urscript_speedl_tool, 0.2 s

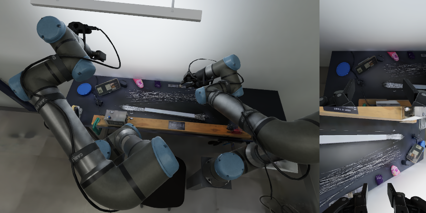R 163 821 608, -60 78 16, -77 -62 16, 39. L -299 601 584, 5 87 49, 100 -1 -8, 88. Camera 1028, 1 87 49, 100 -2 0

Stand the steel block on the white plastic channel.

speedl(in_tool([0.006, 0.001, -0.002, -0.04, -0.01, 0.08]), a=5) # right
rq_move(142) # right
speedl(in_tool([0.000, 0.000, 0.000, 0.00, 0.00, 0.00]), a=5) # left
rq_move(0) # left
